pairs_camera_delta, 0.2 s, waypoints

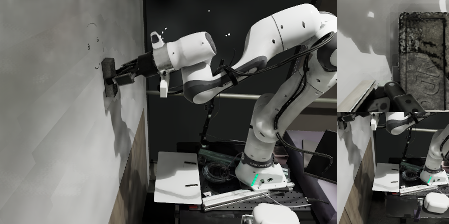R -190 -114 769, -93 27 26, -8 55 -83, 50. Camera 893, 0 -83 -56

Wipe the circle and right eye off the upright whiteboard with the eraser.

position x=+12 y=-2 z=-1 rotation rx=+0.2 ry=+0.3 rz=-0.4 grip=-21
